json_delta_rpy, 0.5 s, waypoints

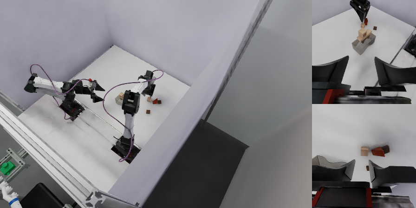R 418 -162 81, 28 11 -95, 33 -94 -1, 46. L 180 89 156, 65 -71 -26, -73 -68 1, 90. Camera -210 -711 1301, 42 31 -85, 59 -81 0

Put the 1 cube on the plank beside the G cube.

{"right": {"position": {"x": 5.8, "y": -5.2, "z": -13.3}, "rotation": {"roll": 0.0, "pitch": -1.0, "yaw": -4.1}, "grip": 0.50}, "left": {"position": {"x": 0.0, "y": 0.0, "z": 0.2}, "rotation": {"roll": -0.1, "pitch": 0.0, "yaw": 0.0}, "grip": 1.00}}
